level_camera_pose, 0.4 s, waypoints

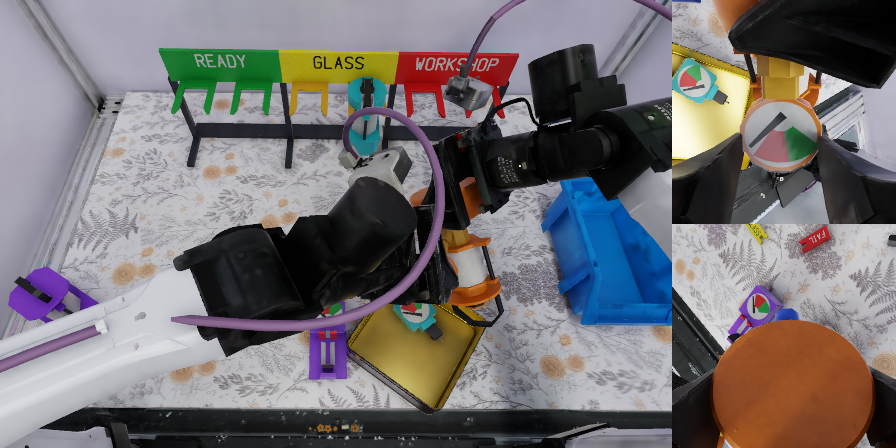R 137 454 293, -67 68 29, 66 37 65, 87. L 112 449 191, 67 58 47, 73 -63 -27, 56. Camera 708, 0 87 50, 100 -1 0
R534614323433568529566537565087 L528612298567558547573437473056

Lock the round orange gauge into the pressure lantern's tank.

R533613323432567528565538565047 L527613298566558547574438473014
